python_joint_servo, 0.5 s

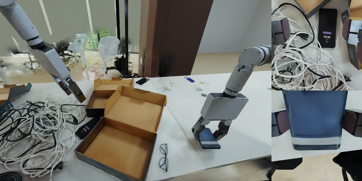R joints 46 70 -63 -77 145 70 21, 451 -420 54, -1 0 -100, -4 -100 0, 85. L joints -38 62 6 -76 -117 94 -15, 584 298 229, 22 -16 -96, -60 -80 -1, 102. Torso joints 97. Base. Camera 54 -5 609, 84 -4 -54, -2 -100 3
right.servo_j([0.795, 1.219, -1.096, -1.345, 2.536, 1.222, 0.372])
right.gripper.move(0.085)
left.servo_j([-0.668, 1.084, 0.103, -1.325, -2.035, 1.641, -0.267])
left.gripper.move(0.102)
torso.move(0.097)
base.move(0.000, 0.000, 0.000)

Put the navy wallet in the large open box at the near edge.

right.servo_j([0.860, 1.217, -1.044, -1.265, 2.542, 1.374, 0.354])
right.gripper.move(0.049)
